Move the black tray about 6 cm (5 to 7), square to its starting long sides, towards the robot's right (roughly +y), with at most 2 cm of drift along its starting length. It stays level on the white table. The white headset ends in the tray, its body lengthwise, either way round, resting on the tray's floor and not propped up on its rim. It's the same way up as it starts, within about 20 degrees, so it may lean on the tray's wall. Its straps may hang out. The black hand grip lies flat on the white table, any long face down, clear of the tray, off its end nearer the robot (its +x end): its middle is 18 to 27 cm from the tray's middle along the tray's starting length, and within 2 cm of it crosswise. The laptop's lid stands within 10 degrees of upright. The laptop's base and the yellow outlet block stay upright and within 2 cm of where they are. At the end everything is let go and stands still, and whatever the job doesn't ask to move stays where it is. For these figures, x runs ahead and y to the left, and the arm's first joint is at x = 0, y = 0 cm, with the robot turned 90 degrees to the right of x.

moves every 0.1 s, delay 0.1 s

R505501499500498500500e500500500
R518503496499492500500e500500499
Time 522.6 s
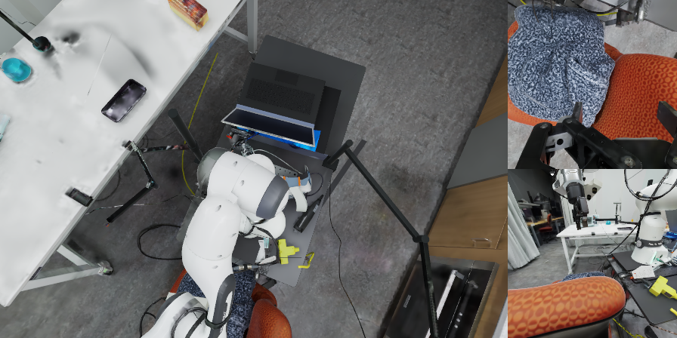C575 R458767183527596497596473493088e488655284

R539506492498483499500e500500498
R564510490498473498500e501499496
R588514492497464497500e501499495
R606518499496456496500e502499495
R619521511495448495500e503499496
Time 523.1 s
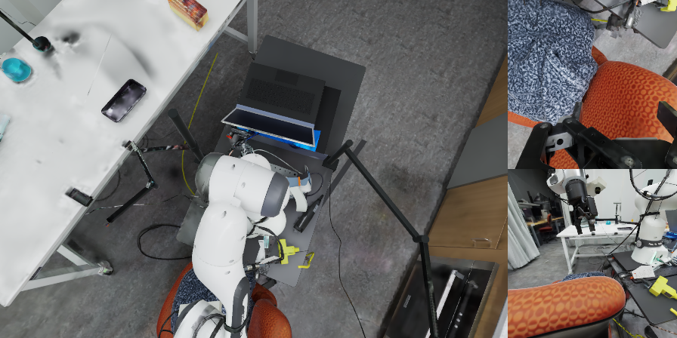C575 R477769181529596504593471521088e488655283

R626525526494443494500e504500497
R628527542494439493500e505500499
R624530560494436492500e505500501
R615531577495434491500e504500502
R602532590495433491500e504501505
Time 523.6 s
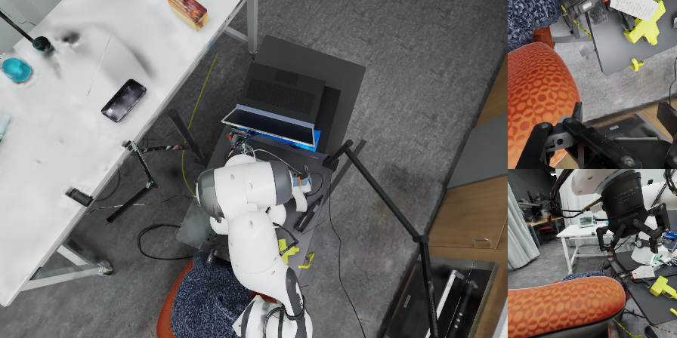C575 R526778195526594523550467580088e490654281

R585532600496434490500e503501507
R567532605497436490500e502501509
R548531605498439490500e500501510
R531529600499443490500e498502510
R516527591499449491500e497502510
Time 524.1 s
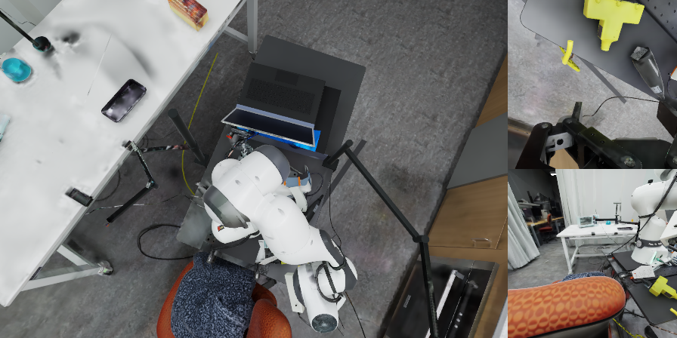C575 R557789235510592538469466589088e491655283

R506523579500455492500e496502510
R499520564500463493500e495502509
R496516548500471494500e496501508
R495511530500481495500e496501506
R497507514500489496500e497501504
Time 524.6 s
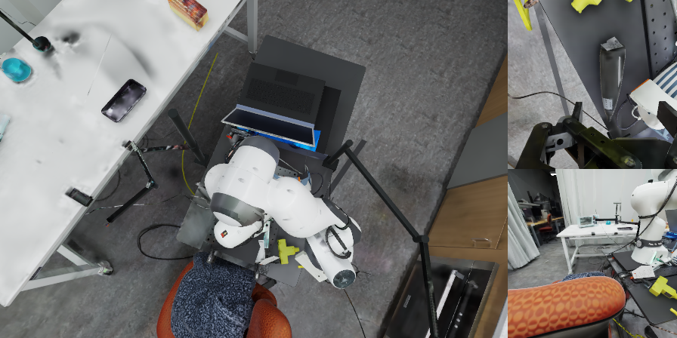C575 R559796263495591542427468560088e490655286

R499504504499495496500
R500503500499498497500
R500503499
R500502500
R500502500
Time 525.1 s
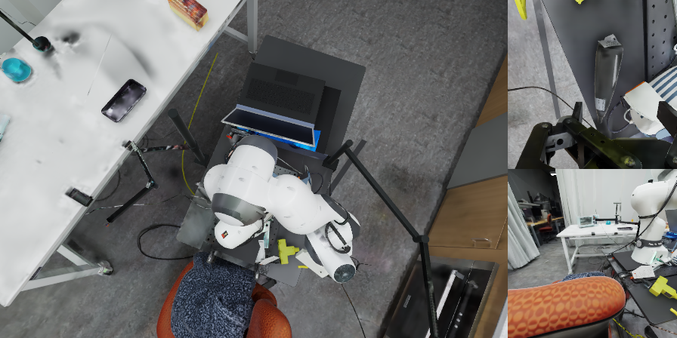C575 R558797266493591541422469555088e490655286

hold
hold
hold
hold
hold
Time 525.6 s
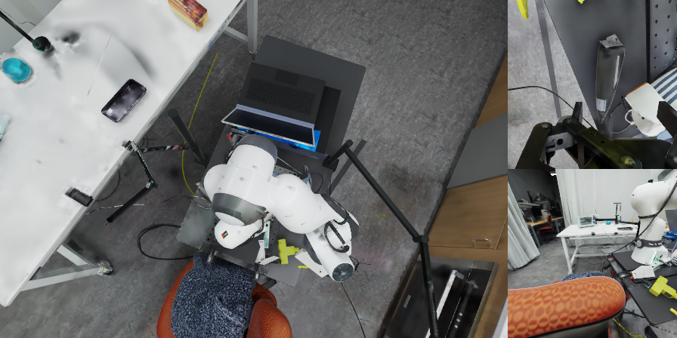C575 R558798266494591541422471555088e490655286

hold
hold
hold
hold
hold
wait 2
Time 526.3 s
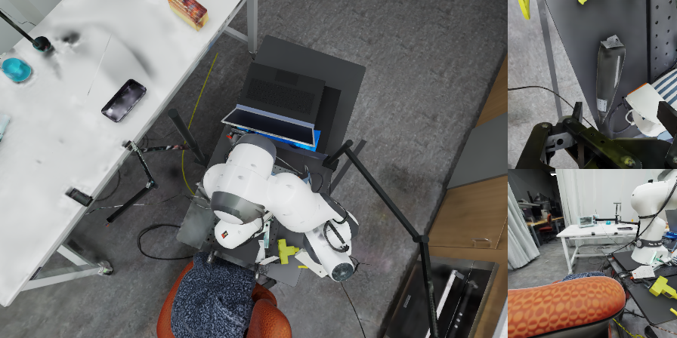C575 R558798266495591540421471555088e490655287

hold
R498514506501501499486
R496527511501502498486
R493539515501501498488
R492547518501501499490
R493548519502500499492
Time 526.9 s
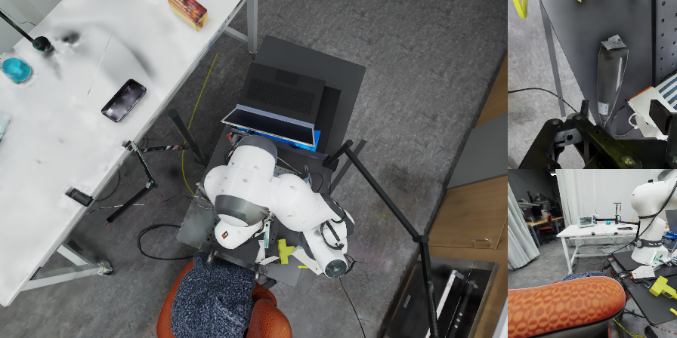C575 R557804268499592540422474557073e492655285

R496544518502500500494
R498539517
R501533515
R503528514
R506523512
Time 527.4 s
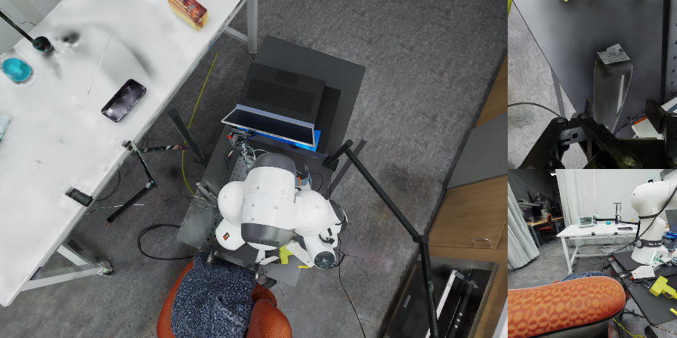C575 R553817273500592540422475557066e504655274

R508518511
R509516510
R509515509
R508514508
R508514508
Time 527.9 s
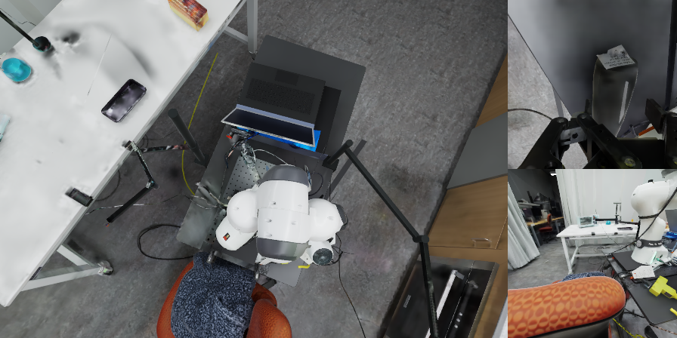C575 R553821275499592540422474557066e512657267

R507513508
R507511507
R507508506
R507506505
R507505504
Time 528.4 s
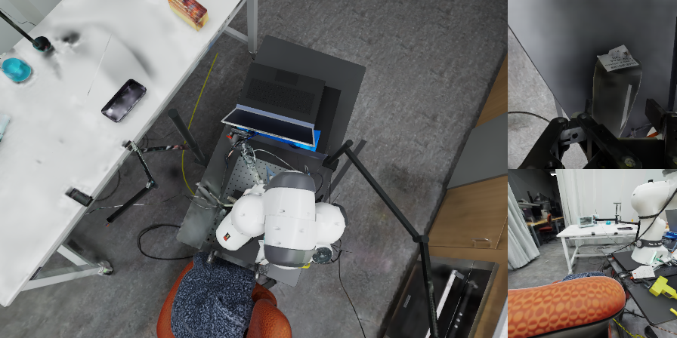C575 R553824276499591541422474557066e516658264

R507505503
R507505503
R506504503
R504504503
R502502501
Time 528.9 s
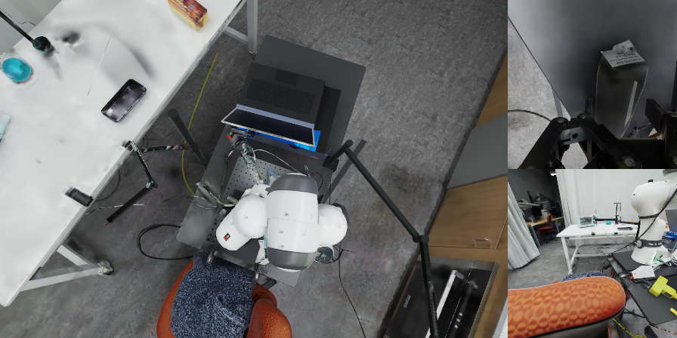C575 R555825277499591541422474557066e517659263

hold
hold
R499499498
R499499498
R499499498
hold
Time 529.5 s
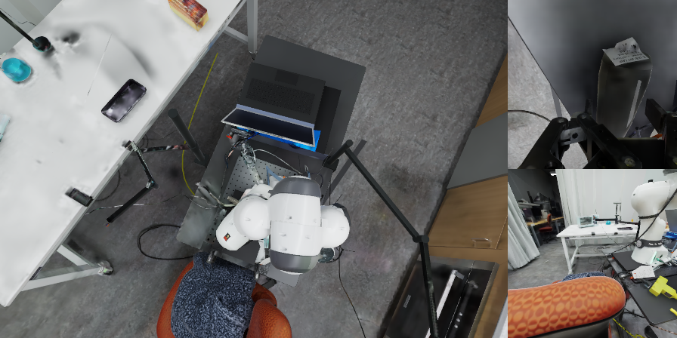C575 R555825277499591542422473556066e519660262

hold
hold
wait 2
R499499500500500500460
R499499500500500500460
R499499500500500500460
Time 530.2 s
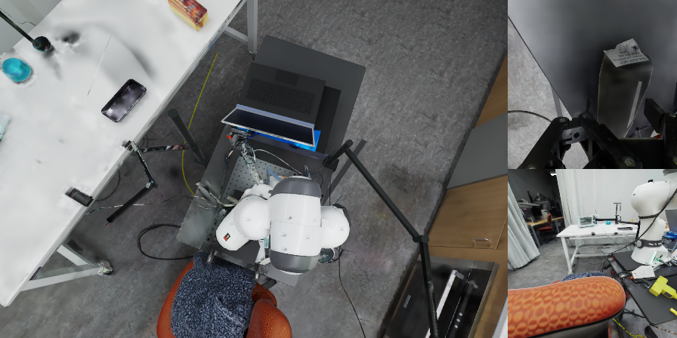C575 R555825277499591542422473557058e519660261

R499499500500500500460
R499499500500500500460
R499499500500500500460
R499499500500500500460
hold
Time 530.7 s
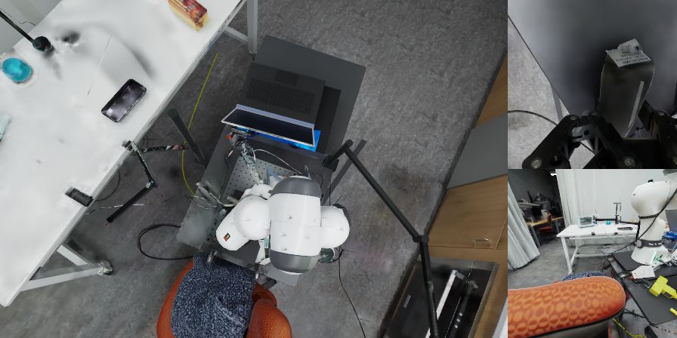C575 R555825277499591541422473557047e518659262

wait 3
R505478495
R509457490
R509444477500504503490
R505437463499507506490
R499438453498511509490
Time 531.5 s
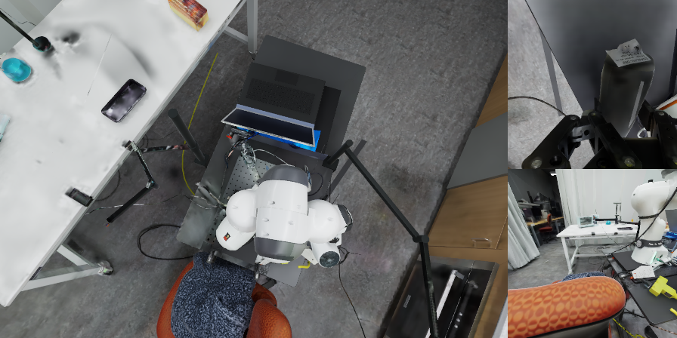C575 R559816275499590543422472556047e509656269

R496440449499512511490
R497443449499513512490
R501444450500513513490
R503444450500513513490
R504445449501513513490
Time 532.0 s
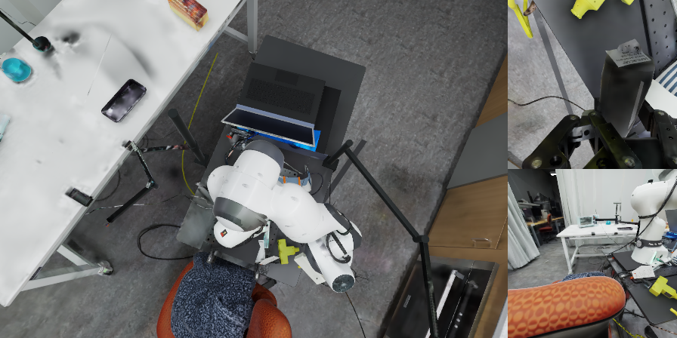C575 R559795258495590543434465566047e492655283

R503461462501510510490
R502477474501507508490
R500491486500504506490
R499498491500502505490
R499499492500501505490
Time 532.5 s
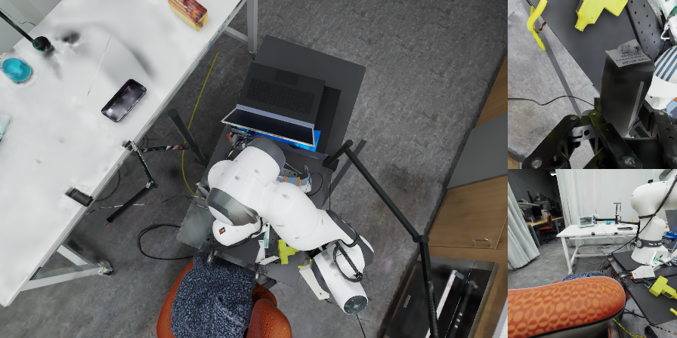C575 R560783249494590544443461572047e491655285

R499499492500501504490
R500499493501500503490
R502500495
R502501497
R502502499
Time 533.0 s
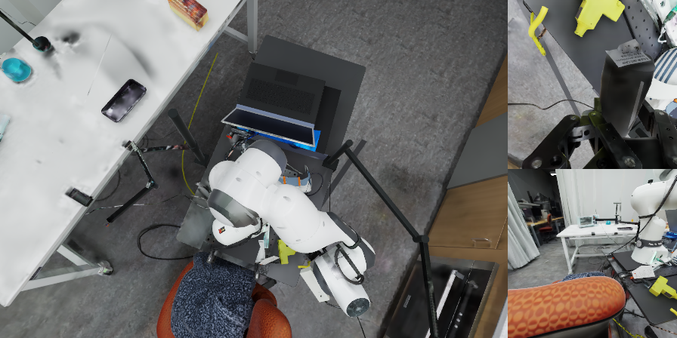C575 R560783247491590544445459573047e492655284

R501501501
hold
hold
hold
hold
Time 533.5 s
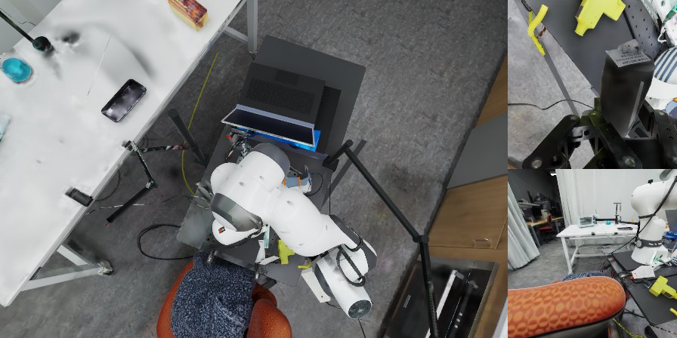C575 R560783247490589545445458572047e493655282

hold
R500497493499504500490e499500502
R502489474500513500490e500499496
R501478442500527499490e502499488
R493465405502542499490e502498477
R472454369503557499490e501497466
R474466397504544499490e502498469
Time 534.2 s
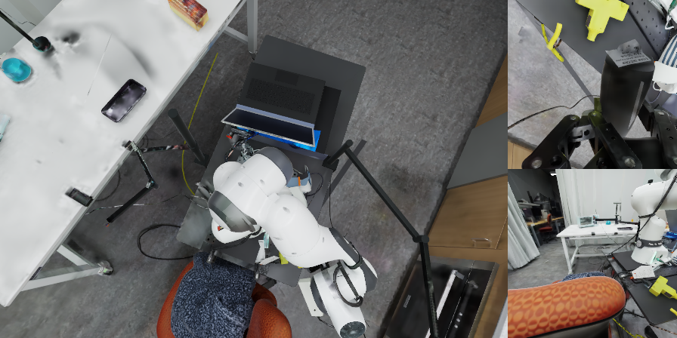C575 R560777230503590544467459585047e493654280

R447464383505552500490e499498462
R413463373507562502490e494499457
R427472401506549502490e494500464
R385467395507557502490e488501461
R420481433507539502490e491501470
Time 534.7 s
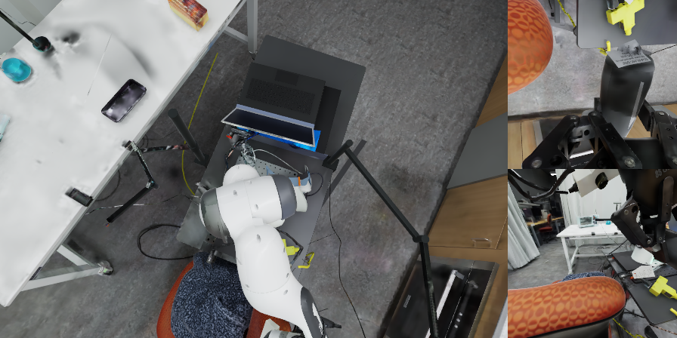C575 R534761185533588534530456585047e491654271

R377476429508551503490e484502468
R412485453507537502490e488502475
R364479455508549502490e481503474
R401487471506535501490e486503480
R362482481508546502490e480504480
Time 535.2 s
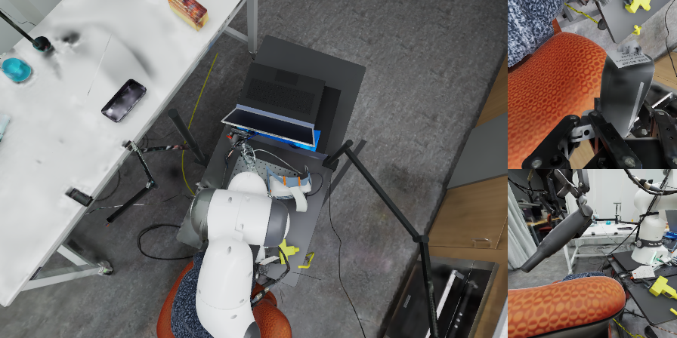C575 R492751163546588516573453550047e486654264

R340480499509552503490e476504482
R376486503508541502490e481504484
R376486517507540502490e480504486
R397489522508535501490e482504487
R420493518507528501490e485504488
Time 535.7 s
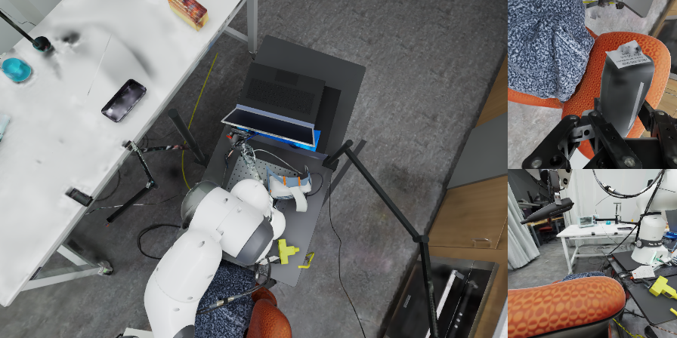C575 R440742165546588495589454500047e480655262

R451499510505517501490e489503488
R478504500504508501490
R495507493503503500490
R500508492
R500507493
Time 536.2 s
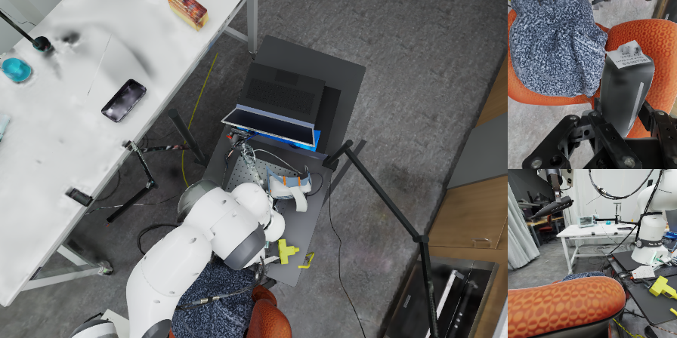C575 R424740170544589489587454481047e477655261

R500507494
R500505494
R500504495
R500502497
hold
